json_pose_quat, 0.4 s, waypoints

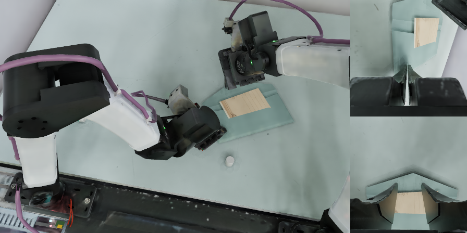R 386 -80 41, 50 28 -82, 49 -87 1, 46. L 239 -58 20, 73 -38 -57, 32 -55 77, 0. Camera -126 -5 689, 49 9 -87, 18 -98 0
{"right": {"position": [0.386, -0.080, 0.041], "rotation": [0.074, -0.922, -0.245, -0.290], "gripper": 0.046}, "left": {"position": [0.239, -0.058, 0.020], "rotation": [0.348, 0.827, 0.321, 0.303], "gripper": 0.000}}

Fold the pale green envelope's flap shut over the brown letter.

{"right": {"position": [0.383, -0.081, 0.017], "rotation": [0.073, -0.924, -0.245, -0.286]}, "left": {"position": [0.234, -0.050, 0.008], "rotation": [0.328, 0.839, 0.315, 0.298]}}
